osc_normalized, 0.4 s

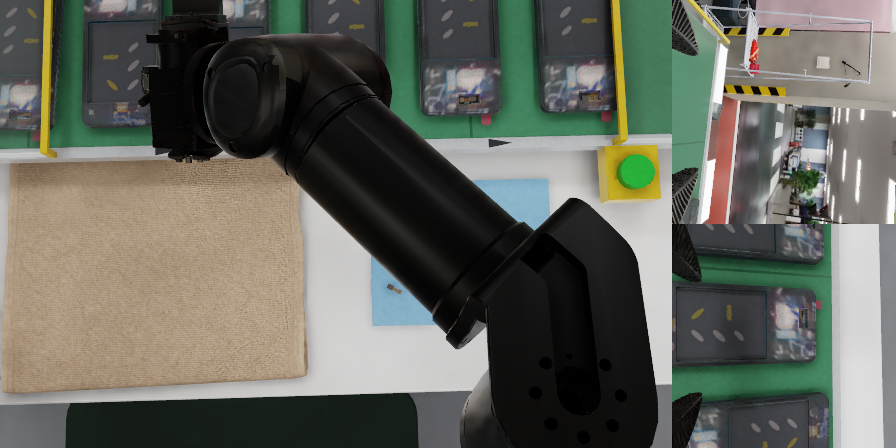R 588 -84 76, 34 0 -94, -1 -100 0, 94. L 497 362 165, 100 9 -4, 9 -99 8, 95. Camera 341 -201 840, 12 2 -99, -2 -100 -3

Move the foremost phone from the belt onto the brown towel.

[-0.008, 0.041, -0.001, 0.000, 0.000, 0.000, -1.00, 0.000, 0.000, 0.000, 0.000, 0.000, 0.000, -1.00]
